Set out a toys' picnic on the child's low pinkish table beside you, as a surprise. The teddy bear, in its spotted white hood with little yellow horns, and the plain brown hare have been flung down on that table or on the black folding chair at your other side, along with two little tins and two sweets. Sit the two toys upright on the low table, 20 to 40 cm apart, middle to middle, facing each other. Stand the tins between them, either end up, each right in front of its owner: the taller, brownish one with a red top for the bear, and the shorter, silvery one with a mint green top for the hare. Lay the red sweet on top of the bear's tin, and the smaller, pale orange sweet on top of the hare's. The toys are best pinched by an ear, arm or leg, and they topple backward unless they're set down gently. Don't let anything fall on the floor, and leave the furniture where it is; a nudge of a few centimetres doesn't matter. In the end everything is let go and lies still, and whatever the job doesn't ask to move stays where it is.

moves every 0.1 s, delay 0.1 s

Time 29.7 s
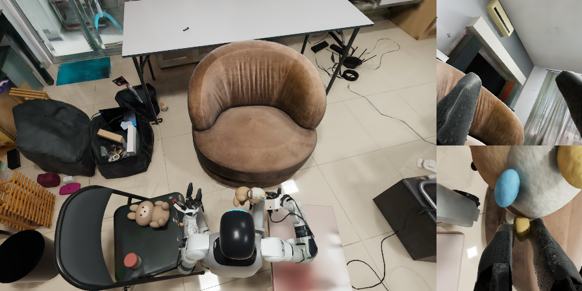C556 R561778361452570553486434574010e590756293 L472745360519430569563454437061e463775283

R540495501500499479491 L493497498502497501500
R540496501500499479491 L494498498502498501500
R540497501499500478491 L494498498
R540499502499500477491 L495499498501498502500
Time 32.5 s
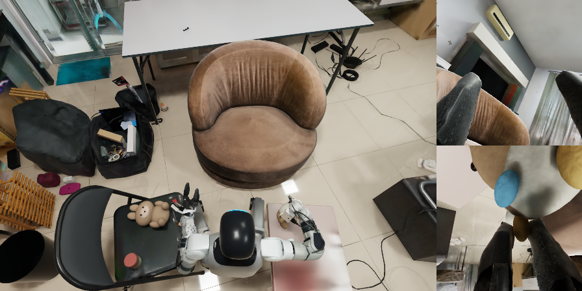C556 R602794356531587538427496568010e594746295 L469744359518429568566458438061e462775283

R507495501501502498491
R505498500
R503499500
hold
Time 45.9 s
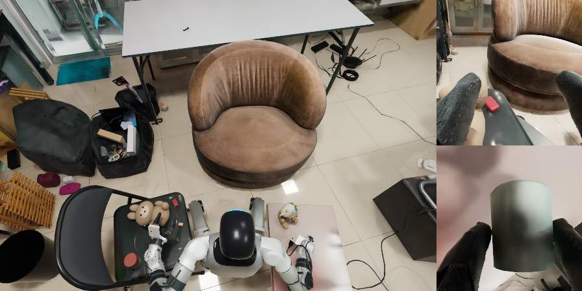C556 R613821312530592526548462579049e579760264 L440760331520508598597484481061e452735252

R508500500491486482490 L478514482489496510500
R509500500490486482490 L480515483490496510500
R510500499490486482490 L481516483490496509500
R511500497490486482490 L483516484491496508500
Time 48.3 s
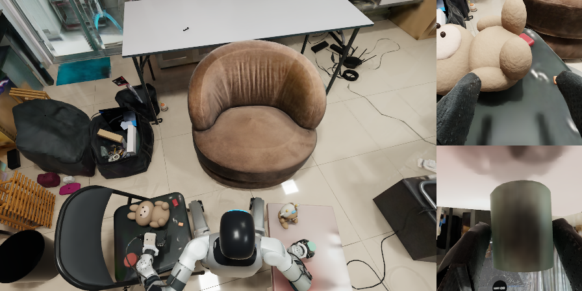C556 R620824308570567524467501594049e580760268 L428777319510540591599501489061e452734252

R502498501 L497499499
R501498501 L498499499
hold
hold
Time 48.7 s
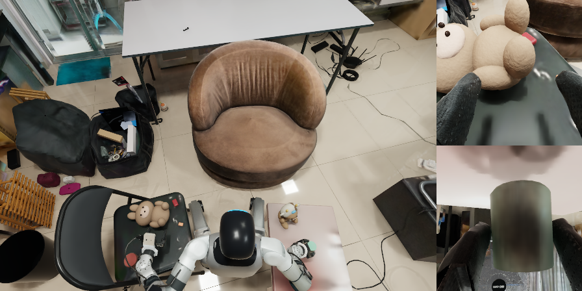C556 R621824309571566524466501594049e580760268 L427777318509540591599502489061e452734252

hold
hold
R500507500 L502504509
R500513500 L503507516
R500514498500500499490 L505508517
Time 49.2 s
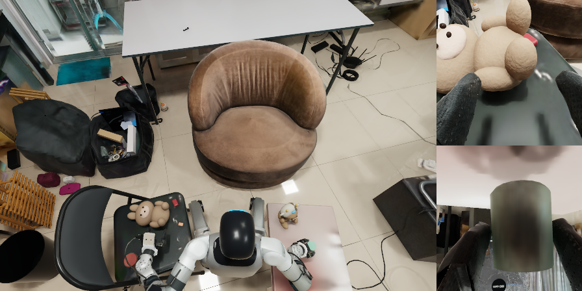C556 R621824309571566525466500594049e580761268 L427777320508539592599502490061e452734252

R499514497 L506509514
R499512497 L505508512500501499500
R499512498e500504508 L505507512
R499510498e502502508 L504507510
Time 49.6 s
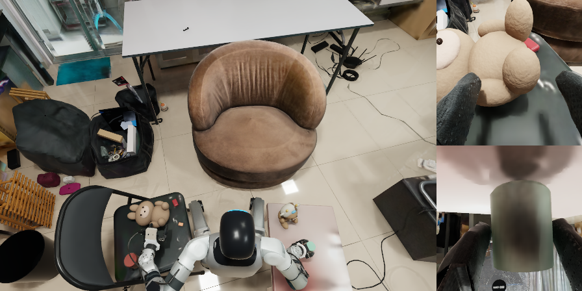C556 R621828309572565526466500594049e578764270 L428779325508539592600501490061e449736254

R498510495 L503507508
R498510495 L504506508
R499509496 L503506508
R499509497 L504505507
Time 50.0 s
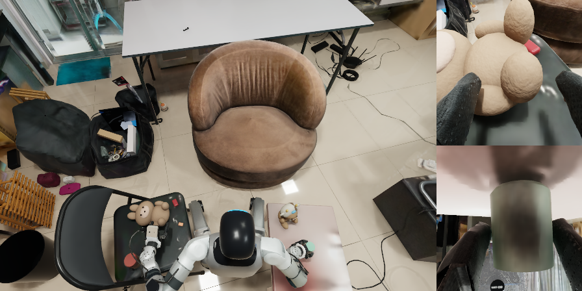C556 R621830309572564526465501594049e579765272 L428780328508539592600501491061e448738255

R499507497 L504504506
R498506497500501502527 L503503503499501500460
R497505497500501502527 L504502503499502500460
R498504497500501502523 L504501502500502500460
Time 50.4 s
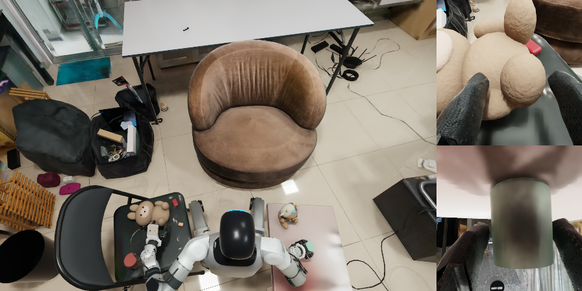C556 R621831310572564527465500594060e578766273 L428781329508539592600501491041e448739256

R498504496499501501505 L503501502500501500468
R498504496 L503501502500501500472
R498503497 L503501501500501500472
R498502499 L503500501500501500472
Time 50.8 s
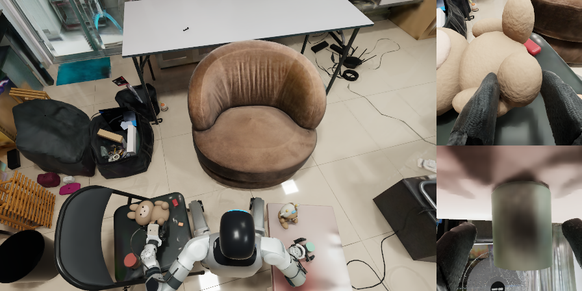C556 R621832309572565526465500594074e578766273 L428781329508540591600501491029e448739256

hold
hold
hold
hold
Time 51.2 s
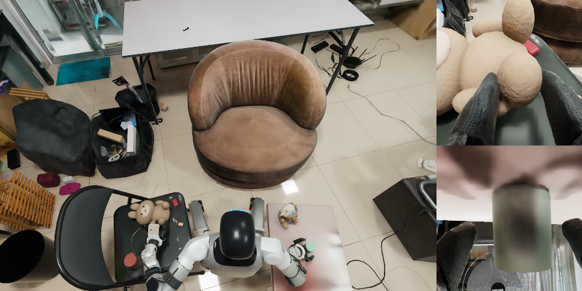C556 R620832309571565526465500594074e578766273 L429781329509539591599501490029e448738256

hold
R496496499 L500488500
R491492497 L500476500
R484486496 L506475505503504504490
R482482497 L511478512507509508490
R481481497502500503500 L518486514509513511490
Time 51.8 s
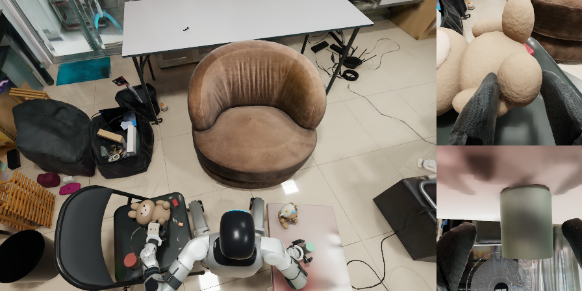C556 R617830306571566524468501595074e578764270 L431777329511541591599502487029e448734255

R480482497502502507500 L522491512509515513490
R481484498502504513475e514478493 L527494511509517513490
R481487500502506517475e516477496 L530497509508518513490
R476490502502505521485 L531498509509518512490
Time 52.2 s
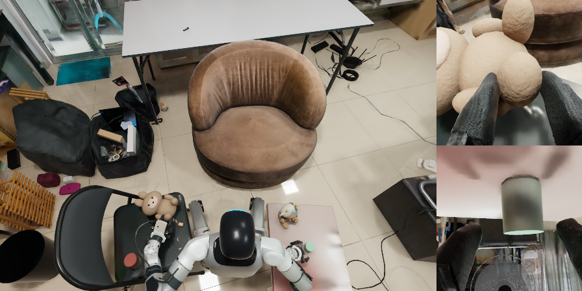C556 R611824305566571523470497595058e581758266 L438774333523535591594518470029e447737256

R470492503503504524500 L532498509509518512490
R467488510504501524500 L531499509509518512490
R464486514504499524500 L531499508508518512490
R461485516503498524500 L531499508509519511490
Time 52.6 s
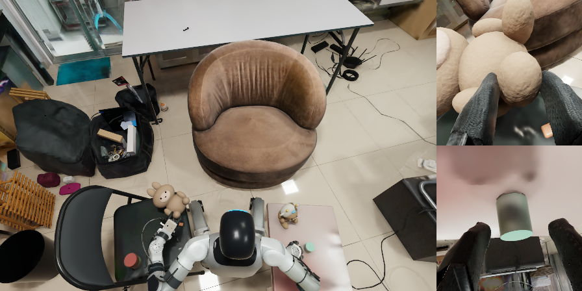C556 R603821305547585522477488597050e585750264 L449774336537530588582534454029e447742258

R460485516503497524500 L530500507509518511490
R460485516502498525500 L529500507509518511490
R460485515500498525500 L527501506508518511490
R462486515499499525500 L526501506508518511490
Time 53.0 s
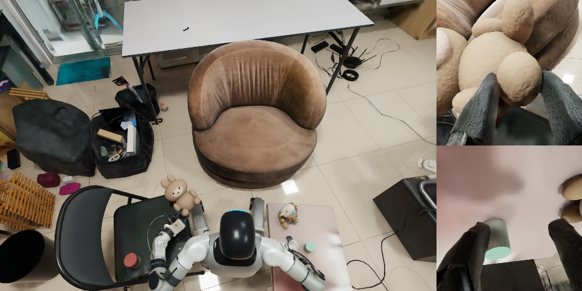C556 R591817310522594525480479596050e588744265 L458775339551528581565549442029e446747261

R463486515498500524500 L525501506508517511490
R467486516497502524500 L523501505509517511490
R470485518496503523500 L522501504508517511490
R475484520496503523500 L520501503508516511490
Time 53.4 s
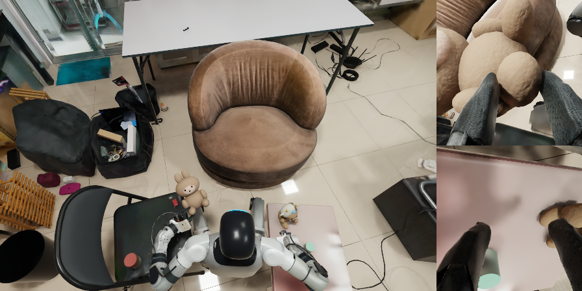C556 R580813315496597523489477597050e590743268 L466776341563528572545563436029e444751266

R480483521496505523500 L520501503508516511490
R481481522497505523500 L519501503509516510490
R481479523498505523500 L519501503508516510490
R480478521499505523500 L518501502508516509490
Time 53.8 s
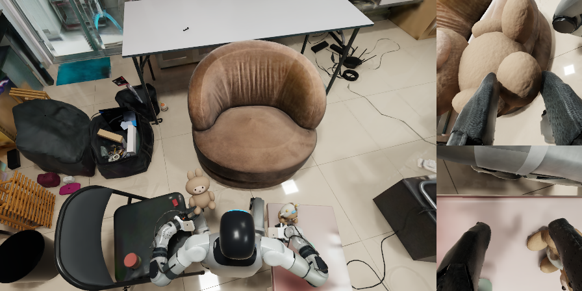C556 R572808323471594520500479598050e592745273 L472777342571532562523573436029e442753271

R479478520500505523500 L518500501508516509490
R477477517500505524500 L518500501508516508490
R477476516501504524500 L518500500507516508490
R477476515501504524500 L518499500507516507490
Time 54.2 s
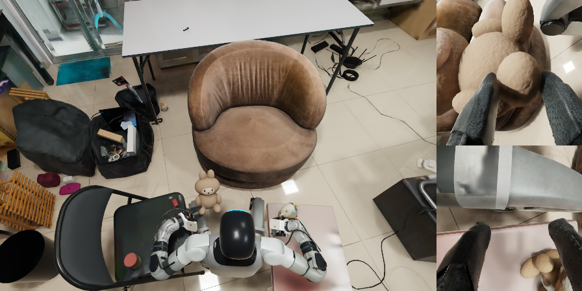C556 R565802329449583521512482598050e592748276 L478778343578536551503580440029e441755277

R477475515502504523500 L517499499507516507490
R478474514502504523500 L516499499507516507490
R478474512502504523500 L515499499507515507490
R480473512502504523500 L515499499507515507490
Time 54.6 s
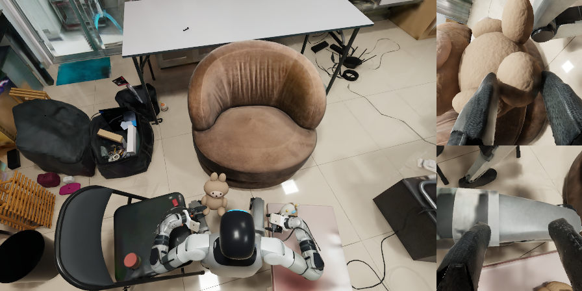C556 R557795333430566525521487597050e590752277 L483778343583540540484584448029e440756283

R481473511502504523500 L514498499507514507490
R482472511502503524500 L513498499507514507490
R483472510502503524500 L512498499507514506490
R484472509501503524500 L512497499507514506490
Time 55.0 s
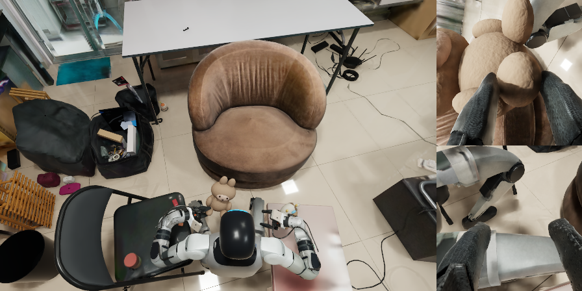C556 R551787336416545529529493595050e588756278 L487779342584546529468585458029e439757288

R485473508501503523500 L510498499506513506490
R487473508500503523500 L509498499506512506490
R488473507500503523500 L508498499506512506490
R489473506499503524500 L507498499506511506490
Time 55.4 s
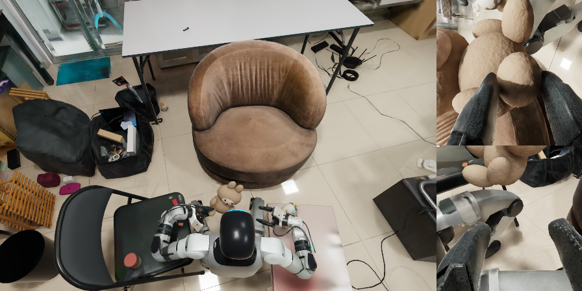C556 R545780339408521533534502594050e586760279 L490779342583551520455584470029e439756294

R490473506499503524500 L506497500506511506490
R492474506499503523500 L506497500505510506490
R494475505499502522500 L506496500505509505490
R496481504500501515500 L504497500504506503490
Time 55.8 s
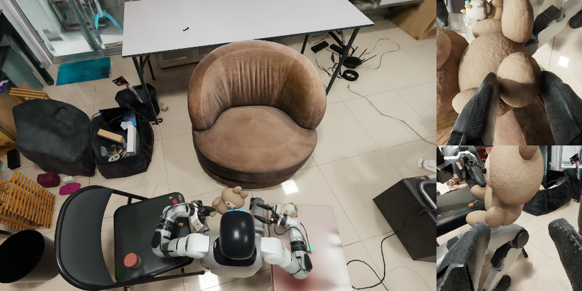C556 R542772340407497537536514592050e582764279 L492779342580558514445581481029e438756298

R497483503500501514500 L504496500504506502490
R497484503500501514500 L503495501504505502490
R497483503500502515500 L504495502504505502490
R498487502501501510500 L503495502503504501490
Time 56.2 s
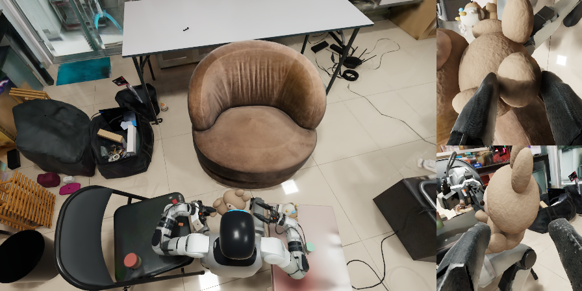C556 R541768341410482539535522591050e580766279 L492780341578561511440579486029e438755300

R499487502501501510500e500500502 L503495502502504501490
R499487502500501511500e500500502 L503495501502503500490
R499485503500501513500 L503495502502503500490
R500486503501501512500 L504494502503503500490
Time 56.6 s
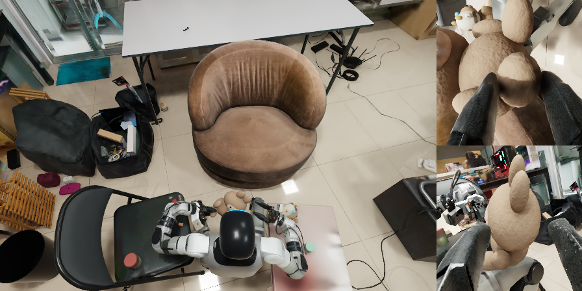C556 R540765342413472540533527590050e579767279 L492780341577563510438577489029e438754301

R500489502501501508500 L504494502502503499490
R500492501502500504500 L503495501
R500493500 L502494502
R499494500 L502494502
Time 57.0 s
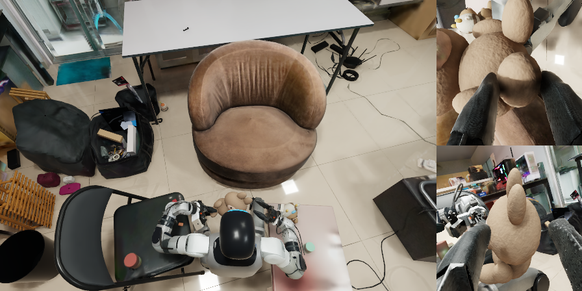C556 R541763342416465541532530590050e578768279 L492780341576564509437577492029e438754302

R500494500 L502495502
R500494500 L503496501
R500495500 L502497500
R499496500
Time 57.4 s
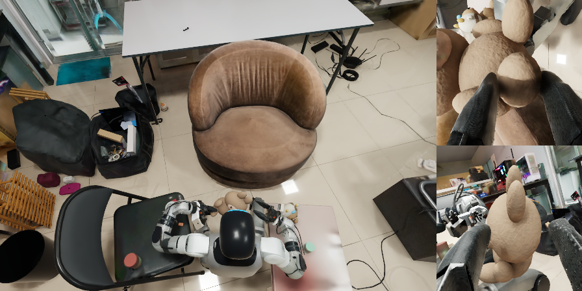C556 R541763342416465541531530590050e578768279 L493779342577563509437578493029e438754302

R500497500
hold
hold
hold
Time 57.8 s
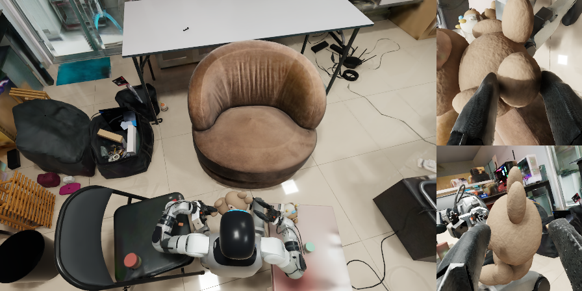C556 R540762342416464540531529591050e578768280 L493778341578562508438578493029e438754302

hold
R491496504
R484492506499499500500
R483493505
R484496504
R486497504
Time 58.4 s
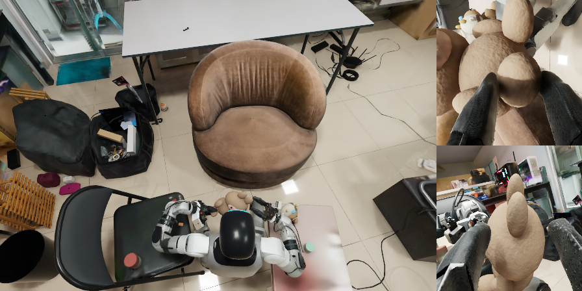C556 R537759345416463540531529591050e578769281 L493778341578562508438578493029e438754302

R486497503
R488499502
R490500502
R491500502
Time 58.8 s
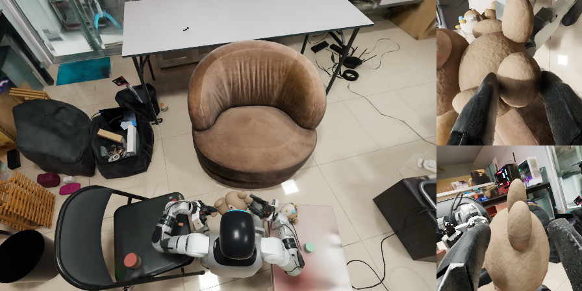C556 R533757346416463540530530591050e578769282 L493778341578562508438578493029e438754302

R491500502
R490500502
R491500501
R494501500500499498460
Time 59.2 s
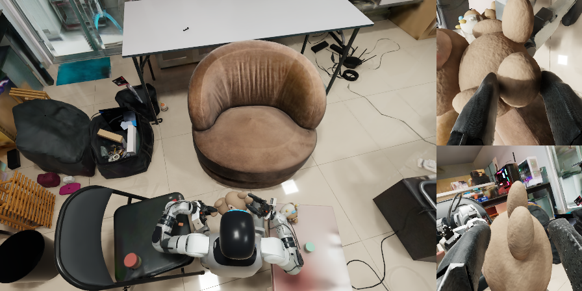C556 R531756347416463540530530591050e577770284 L493778341578562508438578493029e438754302

R496502500500499498460
R497503500500499499464
R498503499499499499479
R498503499499499499480
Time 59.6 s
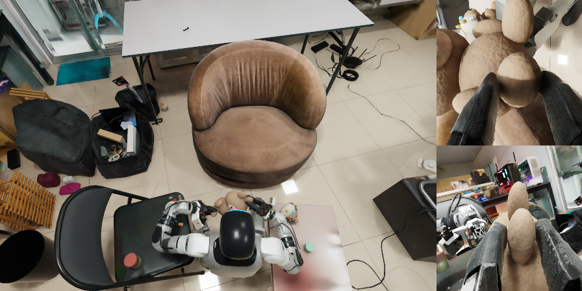C556 R530756347416463540530529591021e577770284 L493778341578562509438578493029e438754302

R498503499499499499481
R498503499
R498503499
R498502499
R498502499
R499502499
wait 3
L501500501501500500537
L501500501501500500537
L500500501501500500530
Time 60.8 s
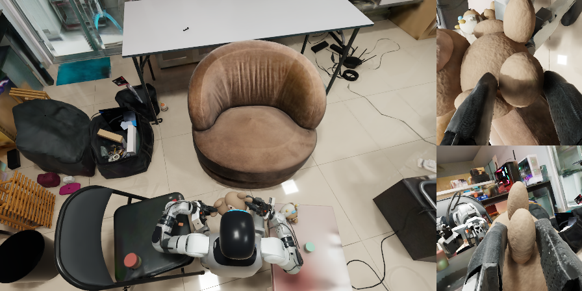C556 R530757347415464540530530591020e577770284 L493778341578562508438578493044e438754302

R502497501 L497502501500499502510
R503496502 L497503501
R503496502 L497503500
R502497502 L498502500
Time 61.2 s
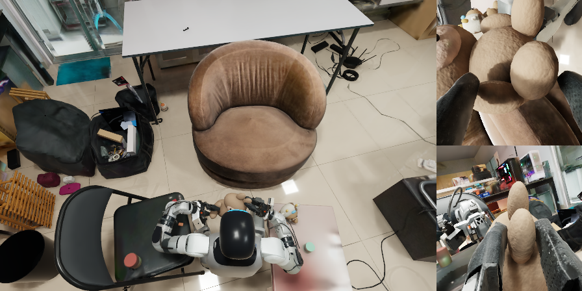C556 R529758347415465539529530591020e577770284 L494778342578562509439579493064e438754302

R502497502 L494498499
R501498501 L491494498
R507501498499504501490 L484486497
R513503495497508501490 L481480496
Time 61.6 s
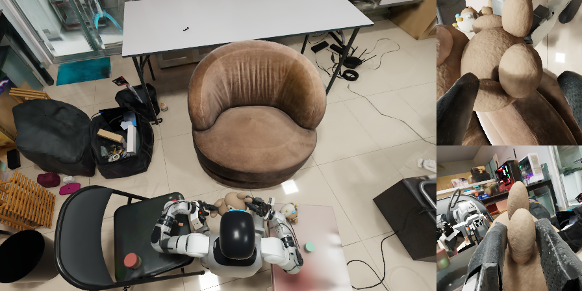C556 R530757347416465540530530590020e577770283 L491777342576564510436577493064e437752302

R519504492495513502490 L477477496
R522503491495515502490 L476477496500499497500
R526502490495517501490 L477486497498493498500
R529501488495518500490 L479495498497488500500
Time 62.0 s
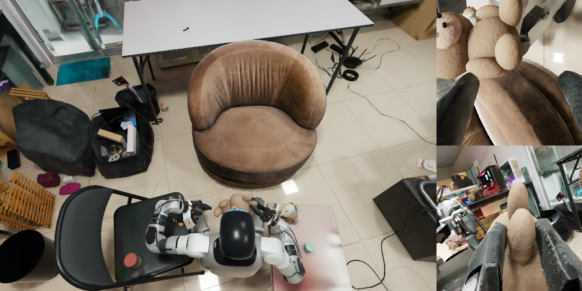C556 R537760344424467555543537582020e576767273 L482772340576565510436576491064e434745299

R531500487494519499490 L479502497496484502500
R532500486493519498490 L477503498496482503500
R532499485493519497490 L474504495495481505511
R533498484492520497490 L472504493494481506511
